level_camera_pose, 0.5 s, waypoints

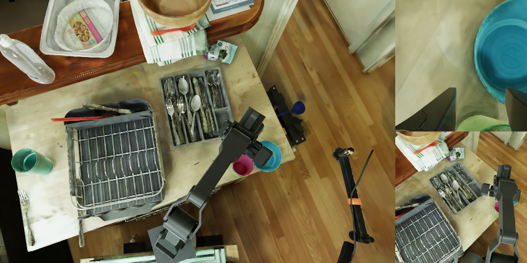R 182 947 236, 36 92 18, 74 -17 -65, 28. Camera 1086, 0 96 29, 100 0 0
R546737309536592518574483435028

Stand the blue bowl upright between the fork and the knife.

R553751313528596502572480434027
